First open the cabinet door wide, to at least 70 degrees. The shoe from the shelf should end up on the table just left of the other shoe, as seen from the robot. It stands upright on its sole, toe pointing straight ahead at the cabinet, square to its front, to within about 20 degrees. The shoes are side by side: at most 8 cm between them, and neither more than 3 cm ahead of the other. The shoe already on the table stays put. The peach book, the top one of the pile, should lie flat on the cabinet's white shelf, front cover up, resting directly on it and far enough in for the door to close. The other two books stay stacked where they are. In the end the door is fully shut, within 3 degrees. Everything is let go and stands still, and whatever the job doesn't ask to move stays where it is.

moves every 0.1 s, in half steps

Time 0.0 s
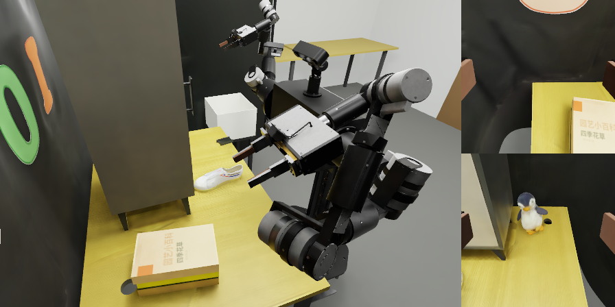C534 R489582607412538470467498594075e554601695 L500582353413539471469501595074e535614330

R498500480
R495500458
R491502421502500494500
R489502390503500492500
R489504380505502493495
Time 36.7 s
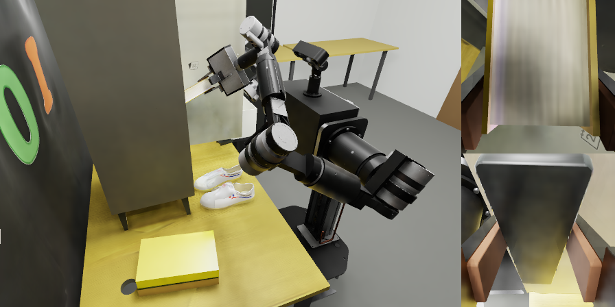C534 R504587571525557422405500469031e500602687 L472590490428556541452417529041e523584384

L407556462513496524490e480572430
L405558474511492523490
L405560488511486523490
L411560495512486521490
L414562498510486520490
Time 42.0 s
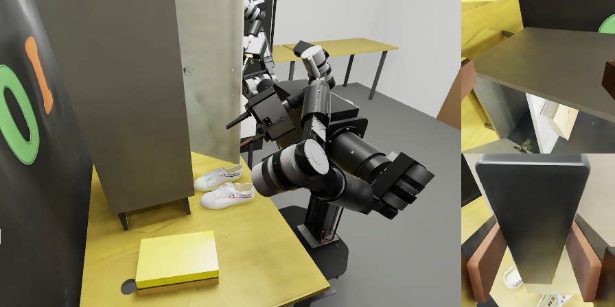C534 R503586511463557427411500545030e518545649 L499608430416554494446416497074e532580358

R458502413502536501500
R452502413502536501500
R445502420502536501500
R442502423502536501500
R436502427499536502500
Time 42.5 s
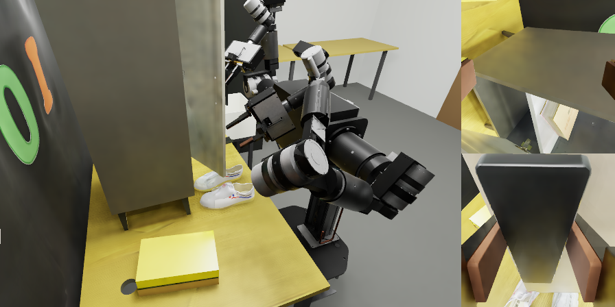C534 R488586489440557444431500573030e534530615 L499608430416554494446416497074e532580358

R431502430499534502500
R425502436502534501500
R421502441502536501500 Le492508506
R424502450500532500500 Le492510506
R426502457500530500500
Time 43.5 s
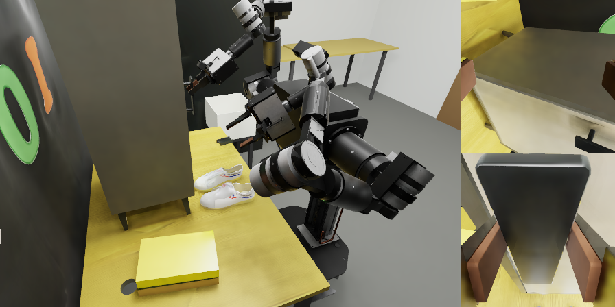C534 R461586471422557473467500594038e533532573 L499608430416554494446416497074e531581358

R498502499500502500526
R500500500500500500510
hold
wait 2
R511494504
R523488508
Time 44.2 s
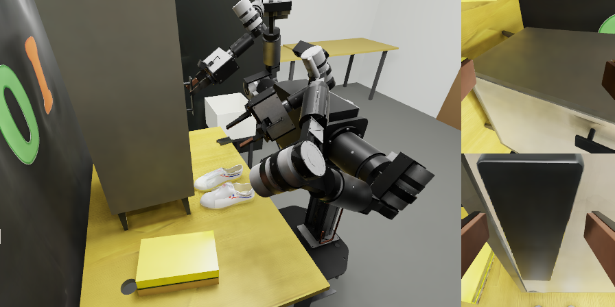C534 R462586471422557473467500595056e533532573 L499608430416554494446416497074e531581358

R547476518
R565466527 Le494508506
R575462541e530490547 Le492510506
R581466553e531490557
R561476542
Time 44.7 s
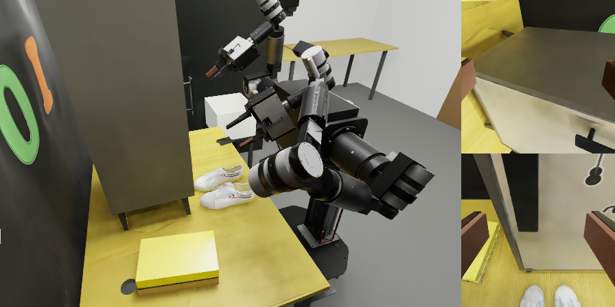C534 R480578481422557473467500594056e541530584 L499608430416554494446416497074e530582359

R541484529
R519492513
R505496504
hold
hold
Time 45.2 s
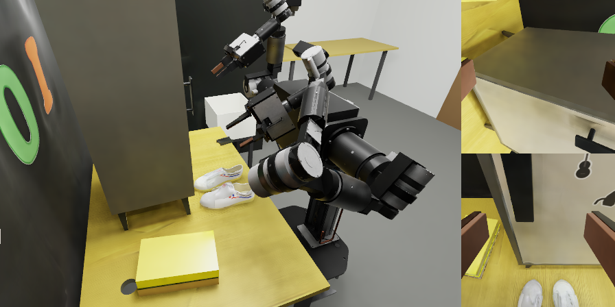C534 R484577484422557473467500594056e544529587 L499608430416554494446416497074e530583359

hold
hold
hold
hold
hold
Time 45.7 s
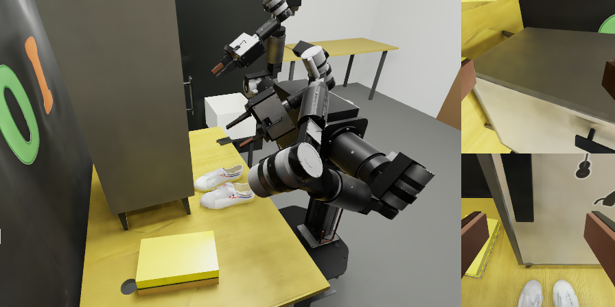C534 R484577484422557473467500594056e544529587 L499608430416554494446416497074e530583359

hold
hold
hold
hold
hold
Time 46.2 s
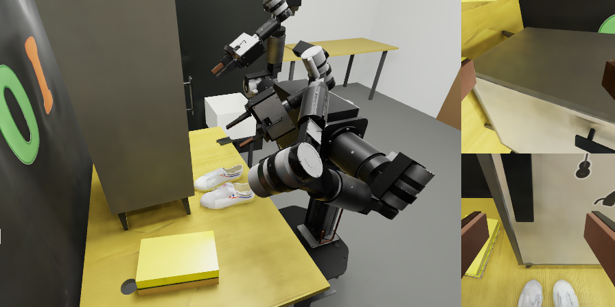C534 R484577484422557473467500594056e544529587 L499608430416554494446416497074e530583359

done
